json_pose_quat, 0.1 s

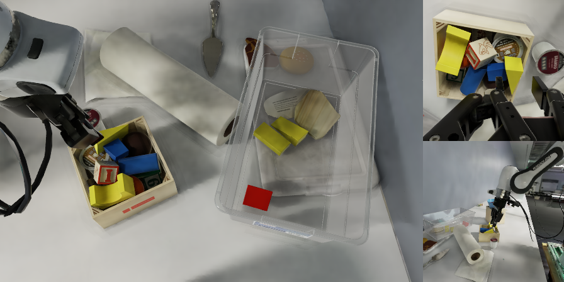R 497 48 120, 18 11 -98, -54 84 0, 39. Camera 659 -220 570, 4 46 -89, 100 -8 0
{"arm": {"position": [0.497, 0.048, 0.120], "rotation": [0.100, -0.279, 0.955, 0.028], "gripper": 0.039}}

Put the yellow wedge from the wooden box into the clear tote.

{"arm": {"position": [0.505, 0.054, 0.096], "rotation": [0.077, -0.292, 0.953, 0.037], "gripper": 0.038}}
